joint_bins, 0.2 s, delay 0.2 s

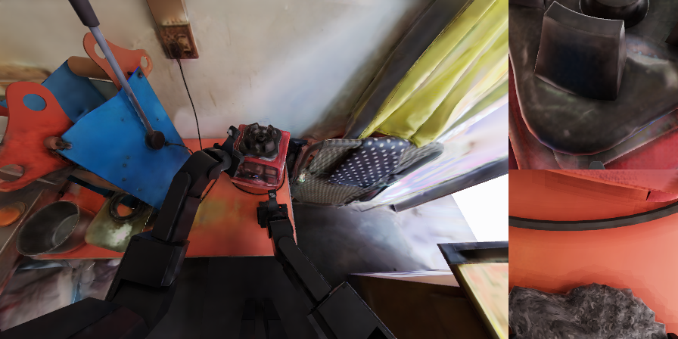R joints 12 -1 32 -85 0 -24 34, 412 -38 738, 64 8 -77, 13 -99 0, 66. L joints 6 -9 -14 102 16 -21 -55, 540 75 926, 62 -47 -63, -60 -80 -1, 0. Torso joints 20. Base. Camera 219 26 1384, 50 0 -86, 0 -100 0

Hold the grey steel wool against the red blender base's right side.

129 128 130 120 131 127 137 157 128 129 128 128 127 129 128 0 128 128 128 128
